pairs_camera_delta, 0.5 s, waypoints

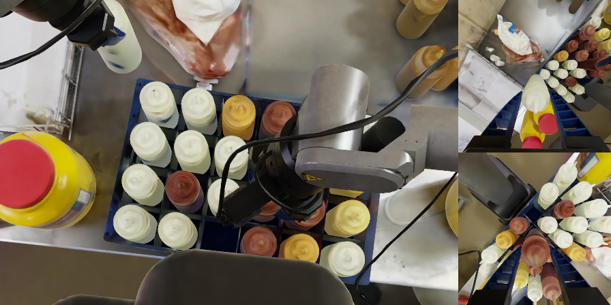R 58 62 940, -21 32 92, -58 -80 15, 57. L -162 -175 819, 22 5 98, 57 80 -17, 55. Camera 1169, 0 -19 -98

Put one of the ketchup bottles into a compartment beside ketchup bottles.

R: position x=+1 y=+12 z=+47 rotation rx=-0.5 ry=+0.2 rz=+0.1 grip=-14 | L: position x=+0 y=+0 z=+0 grip=-14
